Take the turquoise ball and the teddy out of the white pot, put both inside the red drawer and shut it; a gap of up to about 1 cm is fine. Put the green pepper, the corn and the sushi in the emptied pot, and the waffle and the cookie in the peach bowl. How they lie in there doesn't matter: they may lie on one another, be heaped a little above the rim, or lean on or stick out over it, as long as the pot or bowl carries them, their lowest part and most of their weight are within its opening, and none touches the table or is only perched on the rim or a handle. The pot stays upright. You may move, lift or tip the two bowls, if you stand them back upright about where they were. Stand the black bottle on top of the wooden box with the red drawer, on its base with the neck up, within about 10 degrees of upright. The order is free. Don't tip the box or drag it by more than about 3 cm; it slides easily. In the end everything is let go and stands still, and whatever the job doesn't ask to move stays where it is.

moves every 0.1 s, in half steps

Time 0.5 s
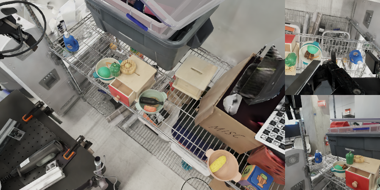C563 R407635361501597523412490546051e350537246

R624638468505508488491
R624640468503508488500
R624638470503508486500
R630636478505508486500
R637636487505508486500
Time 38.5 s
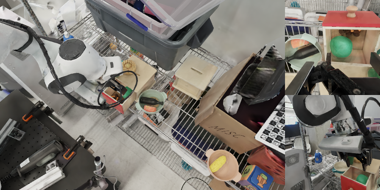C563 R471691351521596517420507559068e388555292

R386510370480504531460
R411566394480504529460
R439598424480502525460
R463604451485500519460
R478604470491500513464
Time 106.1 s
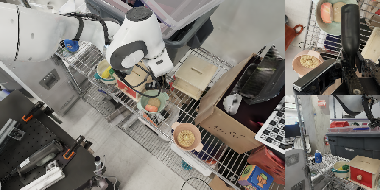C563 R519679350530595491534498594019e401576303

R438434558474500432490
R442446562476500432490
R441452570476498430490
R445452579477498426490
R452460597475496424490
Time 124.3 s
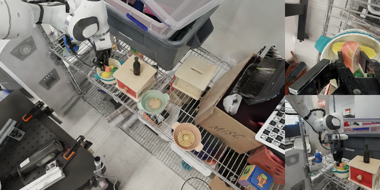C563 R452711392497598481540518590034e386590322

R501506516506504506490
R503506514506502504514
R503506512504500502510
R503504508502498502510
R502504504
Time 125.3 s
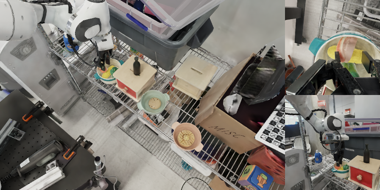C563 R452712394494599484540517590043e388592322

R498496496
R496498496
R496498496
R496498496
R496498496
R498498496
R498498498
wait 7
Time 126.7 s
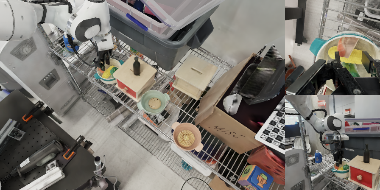C563 R452712394494599484540517590043e388592322

hold
hold
hold
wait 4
R496472494
R493442489
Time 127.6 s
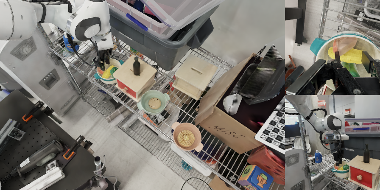C563 R452710395494599484540517590043e388590321

R506406470504500504500
R517380449508500507500
R536386406513500511500
R549400371519500517500
R560432346523500522485
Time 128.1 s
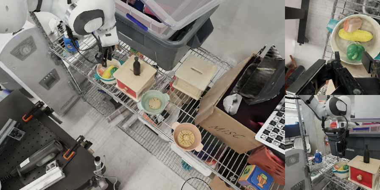C563 R460691384489599490540513591042e390576312

R569456336527500524485
R574482343531500522488
R578498355533500522500
R591516372533500522500
R602526386531500522500
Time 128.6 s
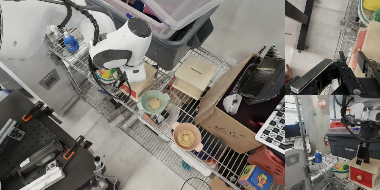C563 R477687353473596508539503592028e401569296

R613542397529500522500
R628556408529500520500
R635574427525498518500
R638588441523498516500
R622590466517498511500
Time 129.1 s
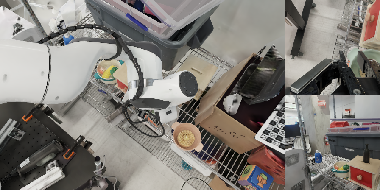C563 R497694333461589525540493591028e419581286

R605586483511498509500
R576576501508498505500
R555566510
R537548512
R527532512
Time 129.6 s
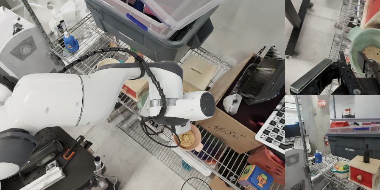C563 R506704331457586528539490591028e428599282

R522520507
R518514505
R516514501
R514516499
R510516499
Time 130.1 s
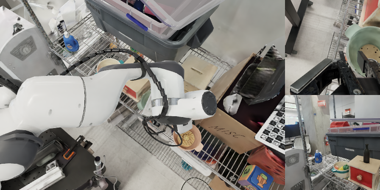C563 R508705331458586528539489592028e429602282

R506514500
R504506502
hold
R500496502
R500496500
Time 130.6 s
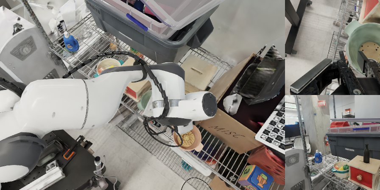C563 R509706332458586528540489591028e430604282

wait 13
R486516507
R473532516
R467546520
R470554524
R480550525
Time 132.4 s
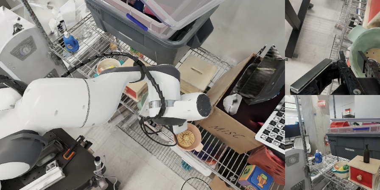C563 R504712333455585528540491591028e429604283

R488546523
R499534518502500494500
R505524512502500494500
R509516509502500494500
R511512509503500492500
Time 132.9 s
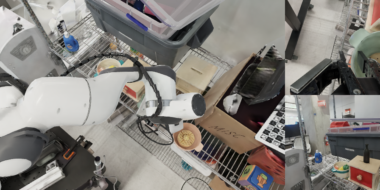C563 R502715335455585527540492591028e429605284

R511512509503500492500
R511512509503500492500
R508510507502500494472
R504508504500500496472
R502506502500500498476
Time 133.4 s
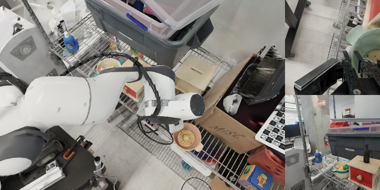C563 R503717336458586529540490591010e429605284

R500504500500498500486
R500502498500498500495
hold
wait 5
R494482496
R489466491
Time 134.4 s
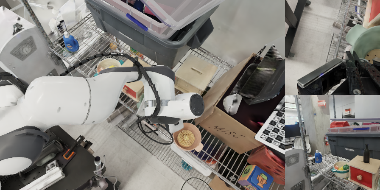C563 R503717336458586528540489591005e428605285

R489456491
R486446495
R484450497
R482460497
R488472499
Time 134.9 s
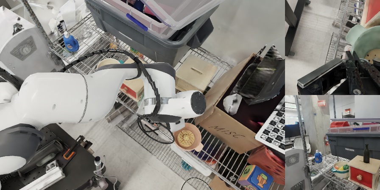C563 R504712336459587529540489591005e428602285

R494480504
R494482502
R494482502
R494482502
R494482502
R494482502
R494482502
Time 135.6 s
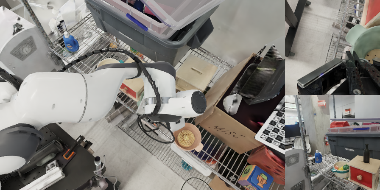C563 R504711336458586529539489591005e428601285

R496486502
R498490500
R498496498
hold
hold
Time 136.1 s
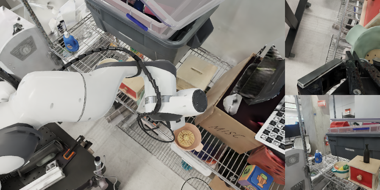C563 R503710336457586529539489591005e428601284

hold
hold
hold
hold
hold
hold
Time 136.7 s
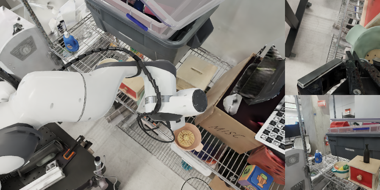C563 R503710336457586528539490591005e428600284

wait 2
R509486483496502496496
R520472463495502492496
R546452433485502481496
R568436408480504471496
R585432395474504462496
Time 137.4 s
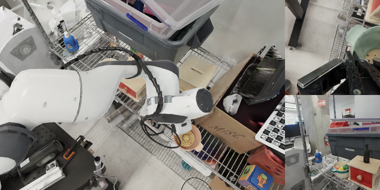C563 R511704325465591521539494592005e427596283

R589436392469504456496
R589446394467504452496
R587456397463504449496
R589466400463504449496
R591470398463504451496
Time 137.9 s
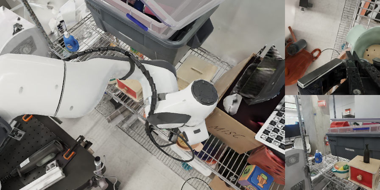C563 R530695304494600500541503591005e423587284

R607478399467502454496
R621484400469502456496
R620496412474500462496
R615510421476500466496
R579518455476498466496
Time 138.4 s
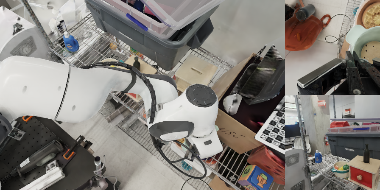C563 R547691284516597481545510589005e423589287

R545522481474498462496
R516516507467496456496
R492506526459496449496
R478500533455496445496
R474496532454496443496
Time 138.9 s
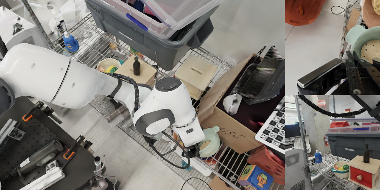C563 R549694285541582461549517585005e415595301

R474494526452494441496
R478490523452494441496
R481488521452492441496
R482484525454490441496
R496484530454488443496
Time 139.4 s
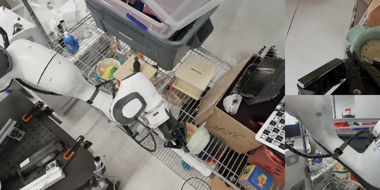C563 R541694288561551440557523578005e396614322

R510484537452488443496
R514488535457488451496
R512492531463490457496e464618496
R508496531470492468496e482570493
R504496526477494476496
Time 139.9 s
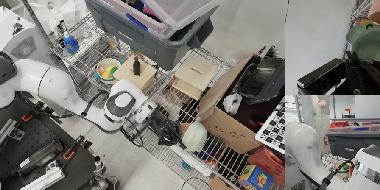C563 R539693290573518434562525575005e384637326

R506494524487496487496
R508494525492496493496
R509498523496496498496
R509500521
R507504518
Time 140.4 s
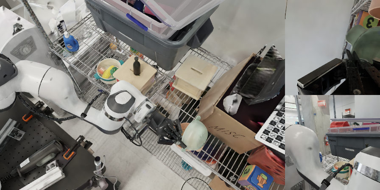C563 R540692291574512434562524574005e383639326

R507506518
R505506514
R505504510
R504502504
R504502500
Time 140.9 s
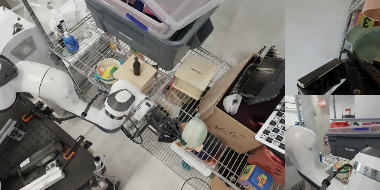C563 R540693294575512435561525575005e383639326

hold
hold
hold
hold
hold
